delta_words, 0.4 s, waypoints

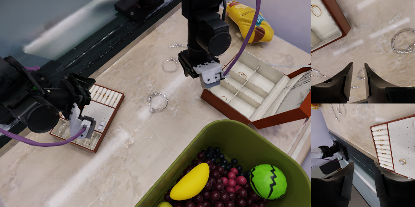R -184 497 296, 64 64 43, -46 76 -45, 39. L 117 544 381, 11 95 -28, -94 1 -35, 24. Camera 622, 0 89 45, 100 0 0

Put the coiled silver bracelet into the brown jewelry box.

R right 0 open 1 L left 94 down 7 near 40 tipnear 1 cw 9 close 1
